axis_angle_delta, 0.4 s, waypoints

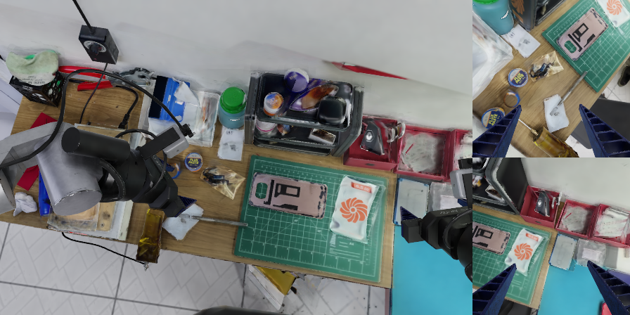R 342 -318 186, 55 15 -82, 27 -96 0, 103. L 337 137 120, 18 -49 -85, -73 -65 22, 83. Camera 168 9 961, 27 3 -96, 13 -99 0

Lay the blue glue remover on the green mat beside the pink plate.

left position: -0.8 7.2 1.2; rotation: -0.06 0.26 0.96 13.9; gripper: 7.7
